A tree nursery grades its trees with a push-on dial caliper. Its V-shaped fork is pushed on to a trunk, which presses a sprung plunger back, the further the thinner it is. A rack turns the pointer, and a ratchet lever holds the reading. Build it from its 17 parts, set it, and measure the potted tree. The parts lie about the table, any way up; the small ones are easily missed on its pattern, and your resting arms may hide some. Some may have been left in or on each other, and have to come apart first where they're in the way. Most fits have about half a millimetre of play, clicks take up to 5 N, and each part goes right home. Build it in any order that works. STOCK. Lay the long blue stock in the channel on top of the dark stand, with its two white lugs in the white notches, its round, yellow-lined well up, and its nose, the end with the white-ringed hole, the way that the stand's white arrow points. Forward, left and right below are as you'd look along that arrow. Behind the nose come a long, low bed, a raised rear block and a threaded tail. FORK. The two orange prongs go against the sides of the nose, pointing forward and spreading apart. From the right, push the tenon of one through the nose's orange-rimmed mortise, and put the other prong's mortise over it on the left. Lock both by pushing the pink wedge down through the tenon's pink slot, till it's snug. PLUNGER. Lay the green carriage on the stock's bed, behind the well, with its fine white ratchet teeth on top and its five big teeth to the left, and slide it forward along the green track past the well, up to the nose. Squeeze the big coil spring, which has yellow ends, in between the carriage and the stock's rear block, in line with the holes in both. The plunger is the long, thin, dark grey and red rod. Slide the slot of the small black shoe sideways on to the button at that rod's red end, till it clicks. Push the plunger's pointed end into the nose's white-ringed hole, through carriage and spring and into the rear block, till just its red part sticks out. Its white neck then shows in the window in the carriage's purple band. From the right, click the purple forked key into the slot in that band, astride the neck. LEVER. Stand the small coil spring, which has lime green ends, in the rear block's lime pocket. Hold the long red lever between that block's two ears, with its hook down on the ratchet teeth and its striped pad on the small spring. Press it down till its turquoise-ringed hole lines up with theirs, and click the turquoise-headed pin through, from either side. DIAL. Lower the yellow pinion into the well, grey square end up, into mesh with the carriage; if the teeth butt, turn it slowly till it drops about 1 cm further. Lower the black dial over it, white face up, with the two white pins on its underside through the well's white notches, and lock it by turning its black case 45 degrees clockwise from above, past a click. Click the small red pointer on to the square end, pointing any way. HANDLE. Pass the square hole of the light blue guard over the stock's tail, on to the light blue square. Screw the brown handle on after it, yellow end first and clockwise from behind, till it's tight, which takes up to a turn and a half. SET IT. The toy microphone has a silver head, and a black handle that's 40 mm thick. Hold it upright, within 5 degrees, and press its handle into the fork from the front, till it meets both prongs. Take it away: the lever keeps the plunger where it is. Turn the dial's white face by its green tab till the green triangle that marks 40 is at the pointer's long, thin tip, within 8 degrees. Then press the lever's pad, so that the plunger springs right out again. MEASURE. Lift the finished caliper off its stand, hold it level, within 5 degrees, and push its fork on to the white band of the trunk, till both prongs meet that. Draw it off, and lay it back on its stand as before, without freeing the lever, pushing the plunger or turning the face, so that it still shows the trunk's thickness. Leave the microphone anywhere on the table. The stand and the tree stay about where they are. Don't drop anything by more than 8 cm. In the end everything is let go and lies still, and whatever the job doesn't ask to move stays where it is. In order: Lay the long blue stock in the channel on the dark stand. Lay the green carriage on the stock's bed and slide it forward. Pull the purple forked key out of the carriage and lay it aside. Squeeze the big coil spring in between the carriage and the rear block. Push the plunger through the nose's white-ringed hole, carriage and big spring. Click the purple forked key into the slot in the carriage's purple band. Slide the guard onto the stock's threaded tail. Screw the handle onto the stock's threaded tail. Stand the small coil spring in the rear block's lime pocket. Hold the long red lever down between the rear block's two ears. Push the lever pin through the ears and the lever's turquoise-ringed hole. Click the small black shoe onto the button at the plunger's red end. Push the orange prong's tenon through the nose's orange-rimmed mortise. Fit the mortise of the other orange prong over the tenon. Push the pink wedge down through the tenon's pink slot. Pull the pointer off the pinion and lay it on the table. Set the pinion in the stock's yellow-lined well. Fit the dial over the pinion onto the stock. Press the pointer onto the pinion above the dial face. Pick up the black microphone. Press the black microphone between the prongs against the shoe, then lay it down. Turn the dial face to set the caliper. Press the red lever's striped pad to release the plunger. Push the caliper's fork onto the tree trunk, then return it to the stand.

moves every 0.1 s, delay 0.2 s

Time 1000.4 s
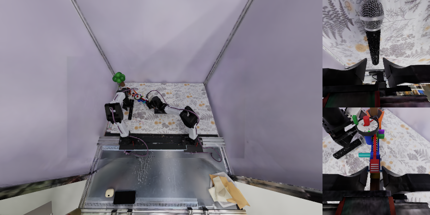C560 R463713383428540556562501579046 L414729373501600503600499501053

R495487503504499505490
R495487503504499505490
R495487503504499505490
R495487503504499505490
R495488503504499505490
R495487504504499505490
R495488504504500505490
R487493505504500505490
R479498507504500504490
R476500509503500504490
R473501509503500504490
R474495510504500504490 L500500499
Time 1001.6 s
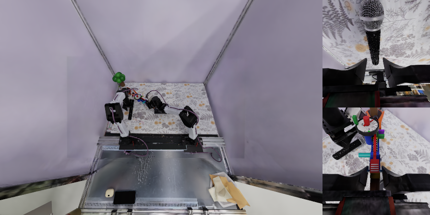C560 R462714384428540556562501579046 L414729373501600503600499501053

R473489513504500505490 L500500498499501500500
R477485510504500506490 L493494508503502499500
R481484505504499506490 L485489517507503499500
R487484500504499505490 L483487521511502498500
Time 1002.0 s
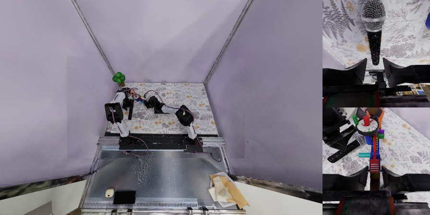C560 R457718387429541557563500578046 L413729373500600503600500501053

R489484499503499505490 L482489520513501499500
R490484500503499505490 L485492518514500499500
R491485502503500505490 L488490519516501499500
R492486502503500505490 L485487519521501498500
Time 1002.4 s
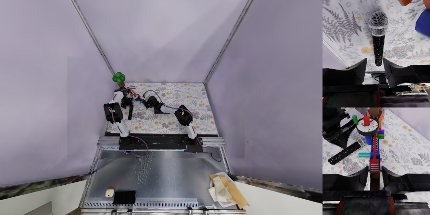C560 R455717387428540557562500578046 L409727377501599510600499499053

R493488502503500504490 L482484518526500498500
R495491502502500504490 L477481519529500498500
R497493503502500503490 L476479524531501499500
R498494503502501503490 L475478530533502499500
